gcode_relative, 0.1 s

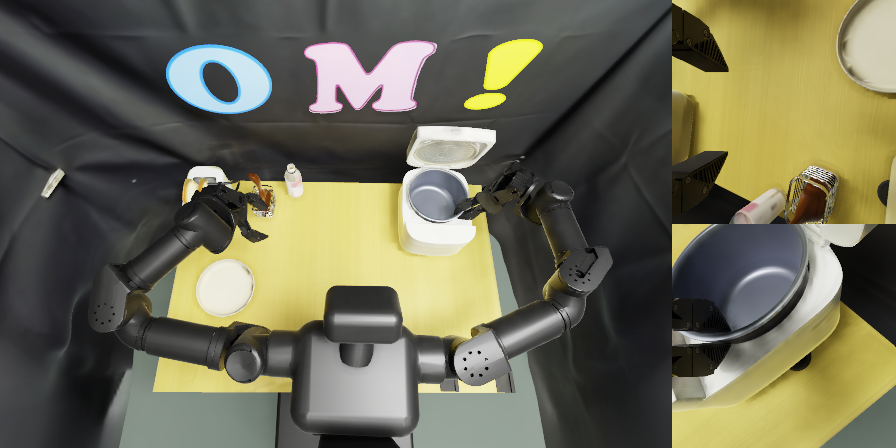R 472 -374 171, 5 40 -92, -63 -70 -34, 12. L 389 266 255, 4 -45 -89, 100 10 0, 90. Camera -25 44 1283, 38 0 -93, 2 -100 0

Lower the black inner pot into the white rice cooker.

T1 G91 G1 X0.0 Y0.0 Z0.0 A0.1 B0.0 C-0.1 S25.1
T2 G91 G1 X0.0 Y0.0 Z0.0 A0.0 B0.0 C0.0 S89.3
